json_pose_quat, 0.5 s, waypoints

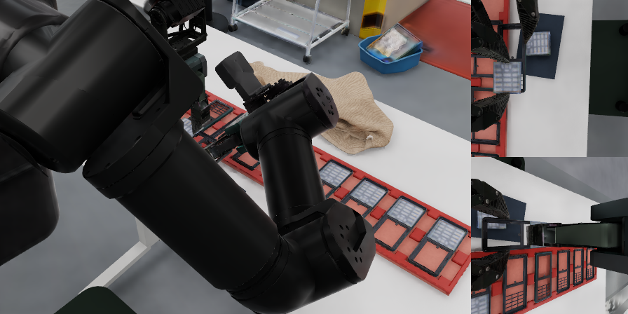R 387 12 63, -2 71 -71, 100 3 0, 54. L 385 80 84, 0 1 -100, -4 100 1, 51. Camera -182 -559 763, 55 49 -67, 67 -75 0
{"right": {"position": [0.387, 0.012, 0.063], "rotation": [0.274, -0.643, -0.664, -0.266], "gripper": 0.054}, "left": {"position": [0.385, 0.080, 0.084], "rotation": [0.001, 0.020, -1.000, -0.003], "gripper": 0.051}}

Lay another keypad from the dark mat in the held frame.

{"right": {"position": [0.389, 0.014, 0.062], "rotation": [0.273, -0.644, -0.664, -0.266], "gripper": 0.040}, "left": {"position": [0.386, 0.081, 0.078], "rotation": [0.002, 0.013, -1.000, -0.003], "gripper": 0.046}}
